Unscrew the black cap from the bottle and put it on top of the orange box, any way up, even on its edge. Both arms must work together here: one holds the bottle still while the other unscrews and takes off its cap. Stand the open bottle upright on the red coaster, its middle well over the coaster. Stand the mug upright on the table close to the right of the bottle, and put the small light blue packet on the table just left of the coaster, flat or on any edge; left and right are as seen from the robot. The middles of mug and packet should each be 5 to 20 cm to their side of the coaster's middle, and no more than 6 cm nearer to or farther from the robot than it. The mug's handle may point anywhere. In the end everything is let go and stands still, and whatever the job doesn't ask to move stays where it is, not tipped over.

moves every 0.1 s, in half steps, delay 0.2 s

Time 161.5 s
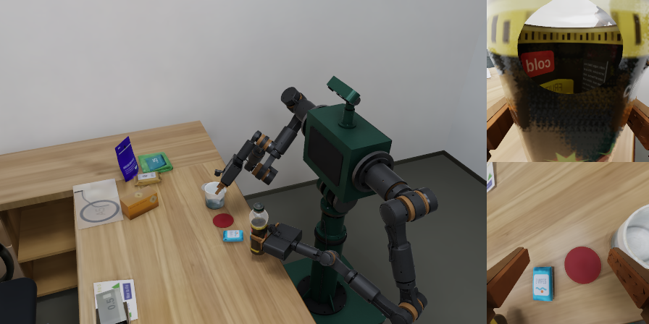C535 R475787611447581476510534594062e514795667 L514794561417505555555499584067e635812478 E500548

R551448417469516470500e505454435
R558446420472514467500e509452435
R566444423477512467500e512450438
R569446431479512468500e515450443
R571448438482510469500e517454448
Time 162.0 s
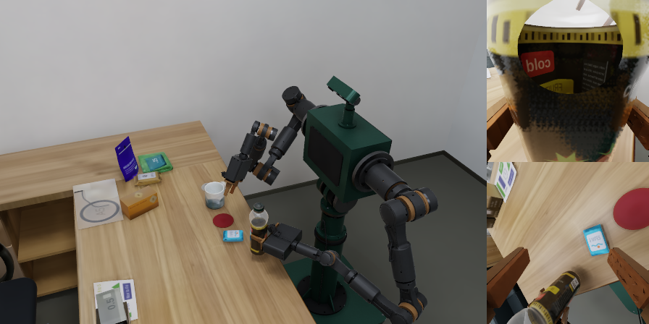C535 R490773589468586459537551578062e515783650 L514794561417505555555499584067e635812478 E500548

R570452444488508471500e517456453
R566458454491506475500e518460460
R563464463494504478500e518468466
R552472474496504483500e515474474
R537478483496502488500e511482483
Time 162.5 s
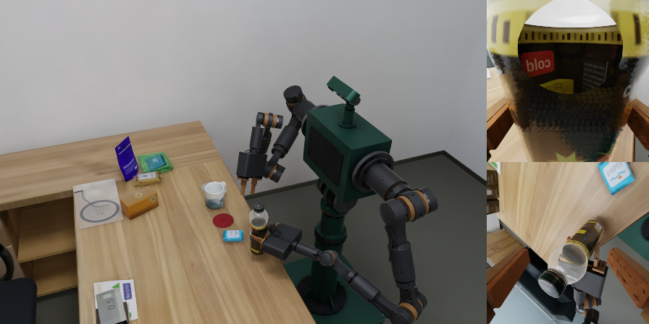C535 R508761575488586451556546569062e519772638 L514794561417505555555499584067e635812478 E500548

R522488489499500493500e506490490
R506496496e502496496
hold
hold
hold
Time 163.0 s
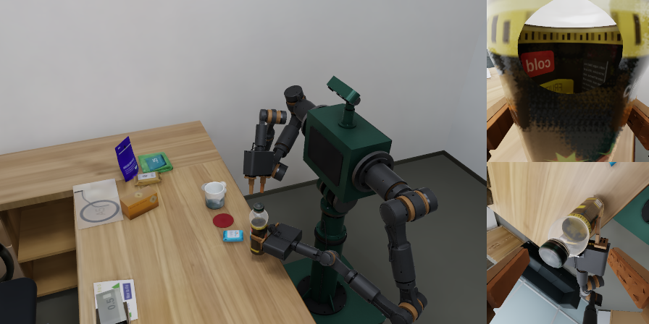C535 R513758573493586450559544567062e521769635 L514794561417505555555499584067e636813481 E500548

hold
L497502501494496504490e503508514
L487506499478486511490e506522543
L478508495461474516490e506534576
L476502486451466519490e508538596
L479494476451464515490e510534601
L486492471459466509490e509524590
L493492480476478505490e507512557
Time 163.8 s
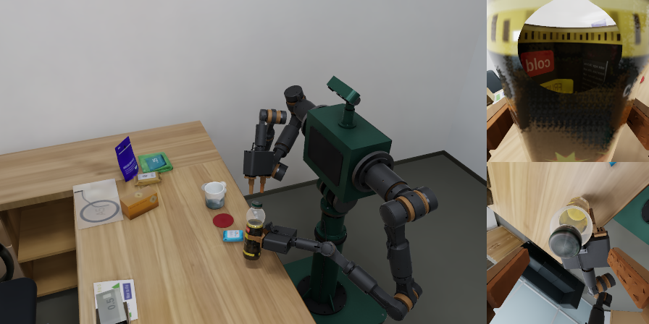C535 R513758573493586450559544567062e521769635 L508795556405509528530540587067e637819495 E500548

L500498496493494501490e502504522
hold
hold
hold
hold
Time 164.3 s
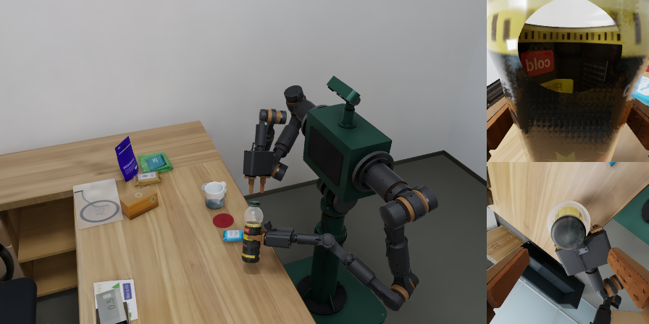C535 R513758573493586450559544567062e521769635 L507794554402509519521549584067e638822505 E500548

R498512495
R495522491
R495526491
R494518493
R497518492e519514497
R496522490e523516496
R501516492
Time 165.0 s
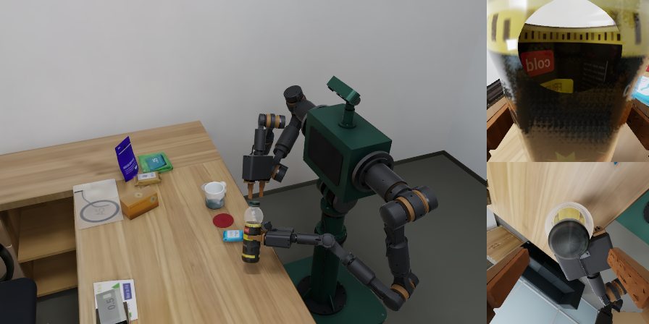C535 R511763570492586450559544567062e522772637 L507794554402509519521549584067e638822505 E500548

R500510494
R499512493
R499514493
R499516493
R500510496e514508497
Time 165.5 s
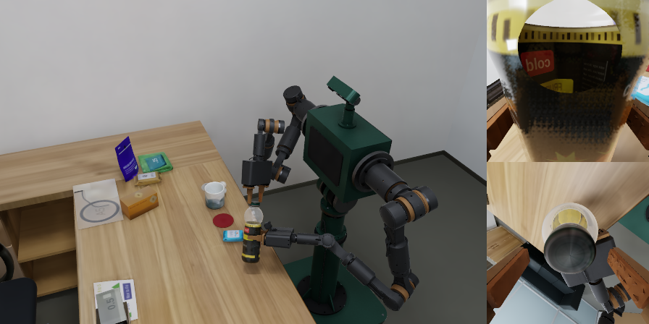C535 R512767568493586450559544567062e525774636 L507794554402509519521549584067e638822505 E500548

Re513502495
R503500499499500497460
R500500500500500500460
R500500500500500500460
R500500500500500500460
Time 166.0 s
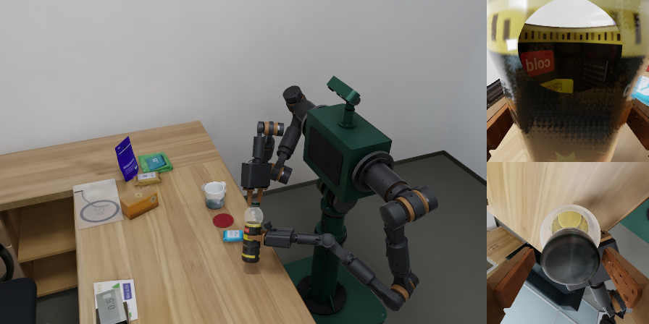C535 R511768568493586450559544567041e526775636 L507794554402509519521549585067e638822505 E500548

R500500500500500500460
R500500500500500500460
R500500500500500500460
R500498500504460523490
R500498500507420546490
R497500503507412551490
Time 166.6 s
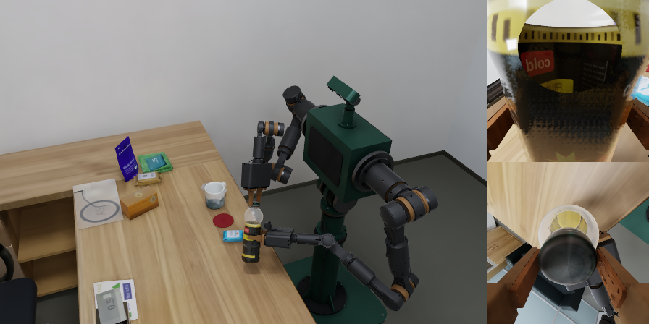C535 R512769567493587450547547575040e524775638 L507794554402509519521549585067e638822505 E500548

R497500503506414550490
R497500503506414550490e464490520
R494500504507416551490e472490517
R497498501507416551490
R497498501507414551490
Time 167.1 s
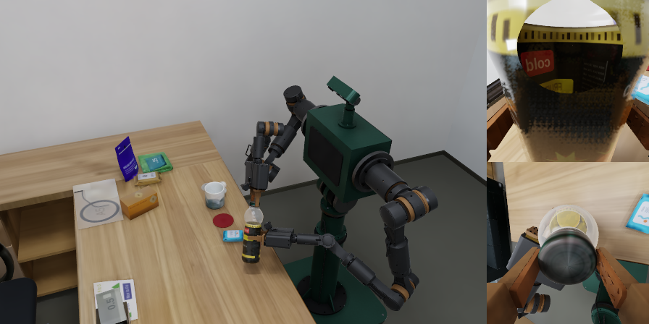C535 R512768568493586450450540577040e513772644 L507794554402509519521549584067e638822505 E500548

R497498503505440535490
R498496506502466520490e506502496
R500492506501470518490e518508488
R505490504502470516490
R501486507504470517490
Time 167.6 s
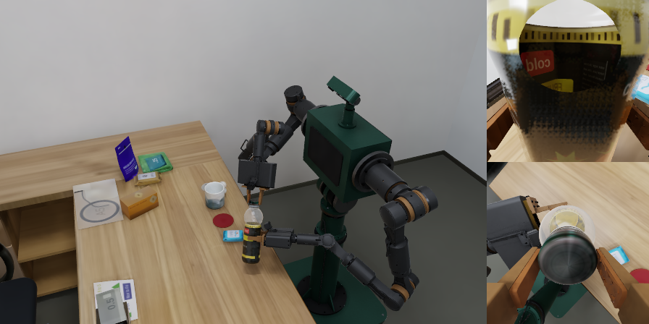C535 R511767568492586450409514538040e507769646 L507794554402509519521549584067e638822505 E500548

R500480511502468516490
R502476512501474513490e498488495
R501476513502482512490e501488492
R505480509501486509490
R500492504500494504490
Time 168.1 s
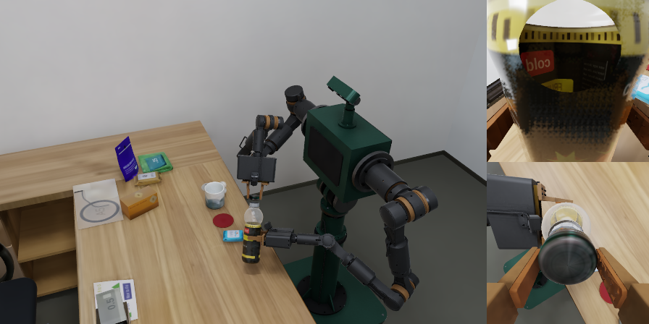C535 R512762571493587450401500513040e506766646 L507794554402509519521550584067e638822505 E500548

hold
hold
hold
R482502497499504497490e496504505
R428508490492520493490e485510522
R359522490487540490490e469520544
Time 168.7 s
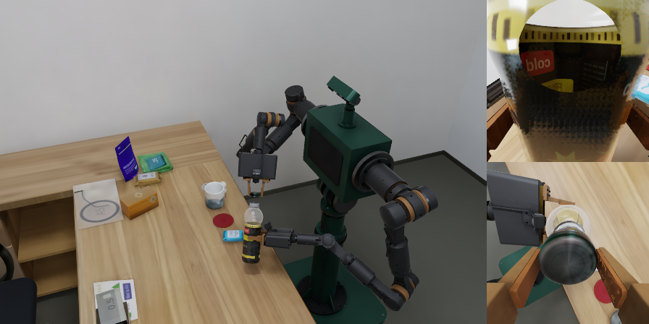C535 R511761572493586450401499511040e503766648 L507794554402509519521550584067e638822505 E500548

R293538504485554489490e460528561
R238556538484564491490e456532577
R202574586486570497490e457534590
R193588638492572503490e461534596
R212594683498568510490e468532599
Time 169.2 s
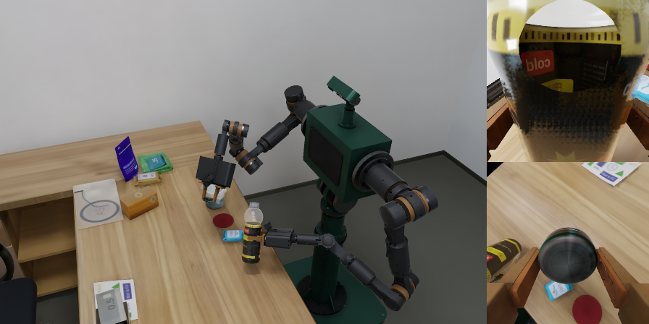C535 R451771578470579446420510559040e495772663 L507794554402509519521550584067e638822505 E500548

R250594709504560512490e476528596
R306582706508548512490e484522582
R367562672509536510490e491516563
R428538607506520507490e495510539
R475516540502506501490e498504514
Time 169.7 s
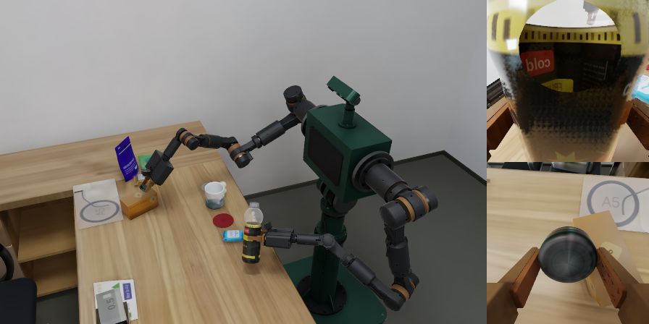C535 R389793629439574472460501591040e489778685 L507794554402509519521550584067e638822505 E500548

R497502507
R501498498
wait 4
L491500511503502499490e488500504
L470498548512512496490e456500508
L448494591521522496490e419498513
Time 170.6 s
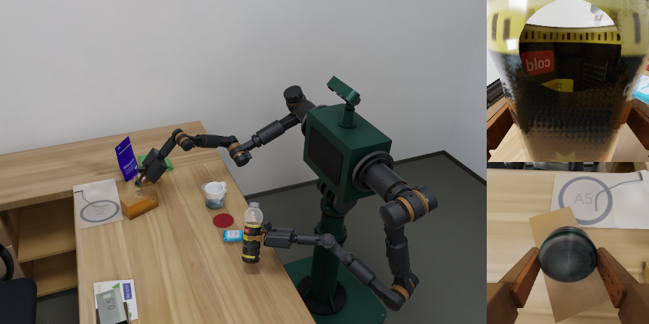C535 R386796634438574475462500593040e488779688 L507794555402509520522549585067e634821506 E500548

L434486620524528495490e392492516
L430476635527532492490e377482521
L432466634525532491490e374472522
L444464622521530491490e386466520
L460466594516522492490e411468516
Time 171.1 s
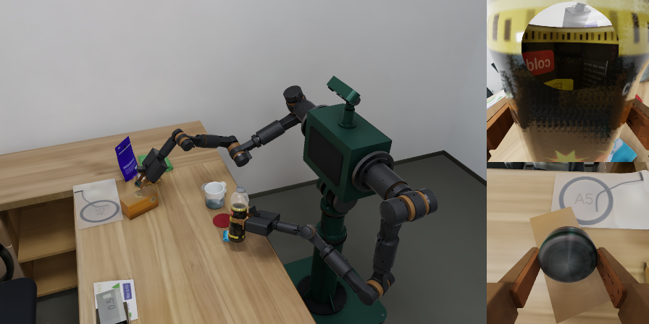C535 R386796634438574475462500593040e488779688 L490792587412509547548525584067e612819510 E500548

L475476555510512496490e446478510
L490488520e480490502
hold
hold
hold
